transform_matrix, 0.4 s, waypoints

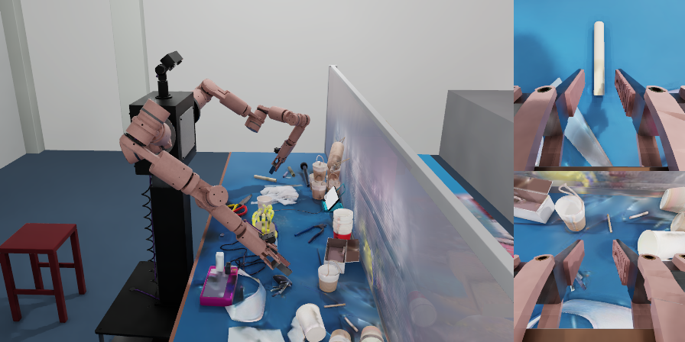R 474 -579 127, 70 13 -71, 17 -99 -1, 35. L 367 446 64, -46 20 -87, 40 92 0, 36. Camera 510 -1775 870, -10 93 -34, 99 10 0
right matrix: 0.698 0.170 0.696 0.474 0.110 -0.985 0.130 -0.579 0.708 -0.014 -0.706 0.127; gripper: 0.035
left matrix: -0.796 0.396 -0.457 0.367 0.341 0.918 0.202 0.446 0.500 0.005 -0.866 0.064; gripper: 0.036

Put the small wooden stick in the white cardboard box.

right matrix: 0.788 0.209 0.579 0.522 0.174 -0.978 0.117 -0.594 0.591 0.009 -0.807 0.104; gripper: 0.034
left matrix: -0.796 0.397 -0.457 0.367 0.341 0.918 0.202 0.446 0.500 0.004 -0.866 0.064; gripper: 0.038
